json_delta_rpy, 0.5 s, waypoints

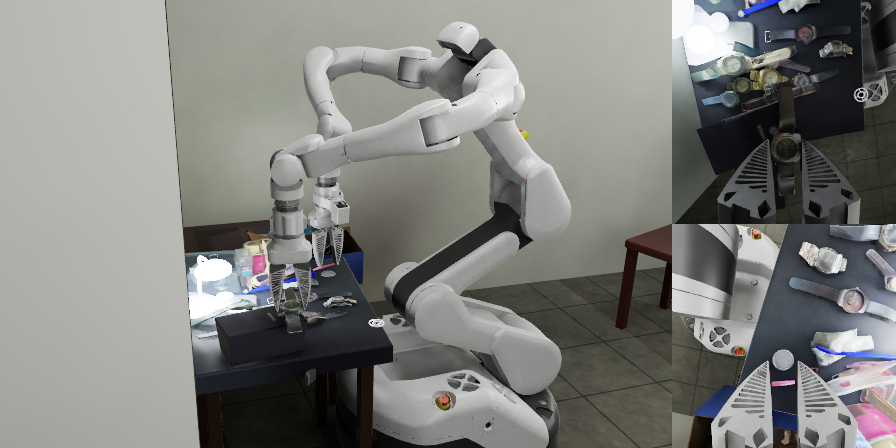R 330 -166 43, 0 0 -100, 98 18 0, 45. L 558 221 121, -1 0 -100, -97 22 1, 53. Camera 973 1691 877, -32 -88 -34, -94 34 0

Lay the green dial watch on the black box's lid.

{"right": {"position": {"x": -0.2, "y": -0.1, "z": 0.0}, "rotation": {"roll": 0.0, "pitch": 0.0, "yaw": 0.1}, "grip": 0.39}, "left": {"position": {"x": 72.3, "y": -15.8, "z": 6.6}, "rotation": {"roll": 0.1, "pitch": -0.9, "yaw": 13.7}, "grip": 0.40}}
